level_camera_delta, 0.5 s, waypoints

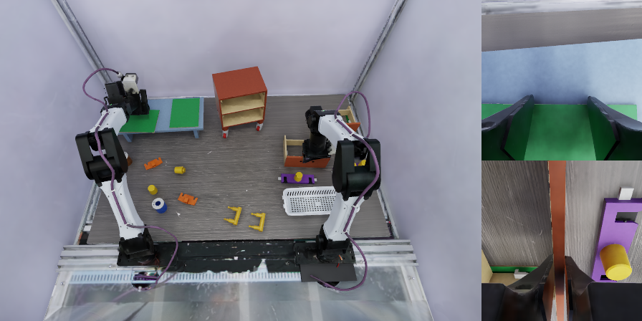R 252 871 516, 17 98 0, -4 1 -100, 8. L -441 821 756, 1 57 82, 100 0 -2, 55. Camera 929, -1 86 51, 100 1 0

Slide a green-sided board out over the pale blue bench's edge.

R500500500500500500492 L496480472493500500501
